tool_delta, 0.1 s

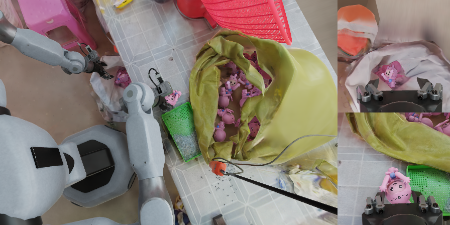R 1 946 224, 34 92 18, 44 1 -90, 60. L -345 1240 469, 32 93 20, 53 -1 -84, 84. Camera 1054, 0 98 18, 100 0 0

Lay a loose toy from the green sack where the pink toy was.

R477483519503499498489 L500500500500500500501
